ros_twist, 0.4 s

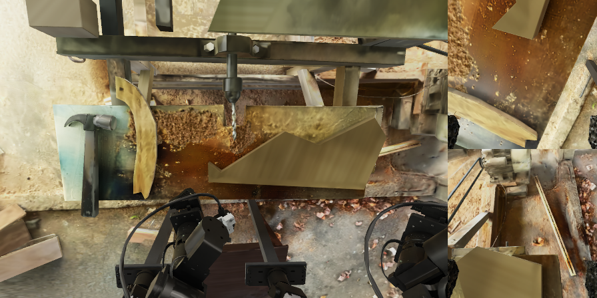R 333 -457 274, 7 -70 -71, -99 4 -14, 94. L 324 42 157, 22 3 -98, -95 -22 -22, 94. Camera 579 -21 708, -19 -3 -98, 0 -100 3

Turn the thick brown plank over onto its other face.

right_twist: {linear: {x: 0.000, y: 0.000, z: -0.001}, angular: {x: 0.00, y: 0.00, z: 0.00}}
right_gripper: {position: 0.094}
left_twist: {linear: {x: 0.000, y: 0.000, z: 0.000}, angular: {x: -0.01, y: -0.01, z: 0.00}}
left_gripper: {position: 0.094}
